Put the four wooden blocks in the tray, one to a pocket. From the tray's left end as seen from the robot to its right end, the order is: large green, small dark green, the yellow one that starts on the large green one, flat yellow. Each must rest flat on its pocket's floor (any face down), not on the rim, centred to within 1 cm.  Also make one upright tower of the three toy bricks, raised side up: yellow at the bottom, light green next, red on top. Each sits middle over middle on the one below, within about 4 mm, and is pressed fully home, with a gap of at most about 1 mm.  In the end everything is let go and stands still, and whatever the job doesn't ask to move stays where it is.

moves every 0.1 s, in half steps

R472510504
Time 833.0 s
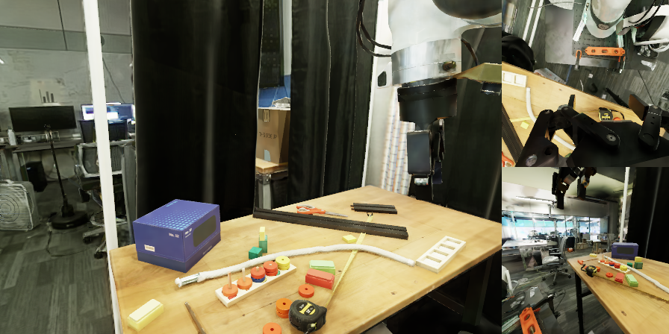C514 R569543356514599493436503423083e642478274

R443520509
R417530511502500502500
R401536512
R395536514500500504500
R393532514
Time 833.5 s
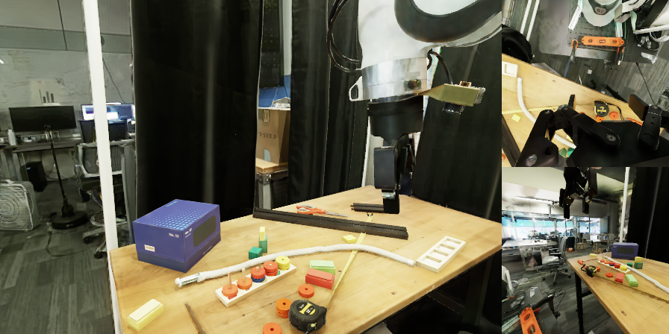C514 R559548358513599494437504422083e637474278

R391530516
R391528516500502504500
R391528516
R391528516
R389530514500504504500
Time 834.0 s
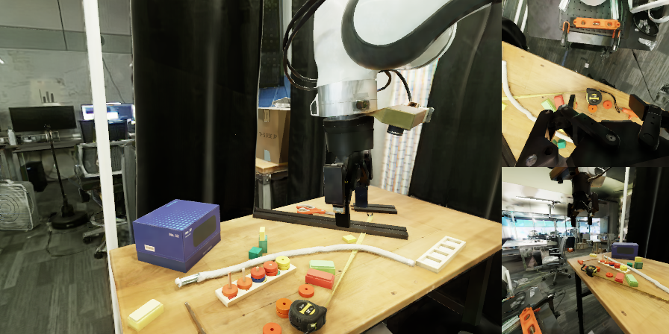C514 R540555361511599495438503421083e625467289

R389530514
R389532514
R389532514500502504500
R389532514
R389532514
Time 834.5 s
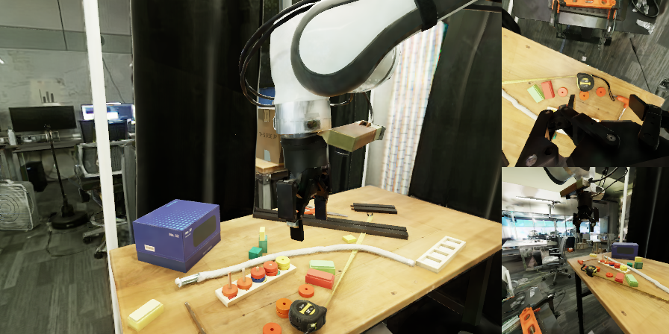C514 R523561363510599496439503421083e613464300

R389532514500502504500
R389532516
R389532516500502504500
R389534518
R391534520502502504500
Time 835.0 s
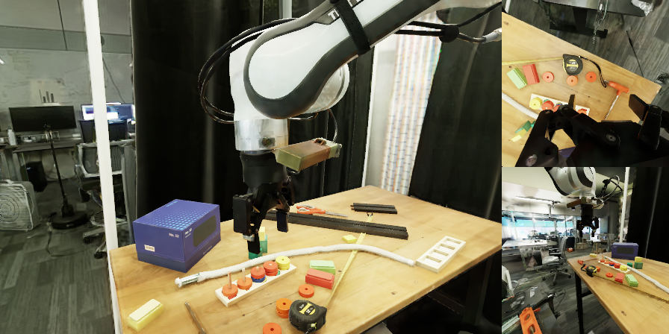C514 R505568365507600496439501421083e600464310

R391534522
R393534522
R393534522504502502500
R393536522
R392536524
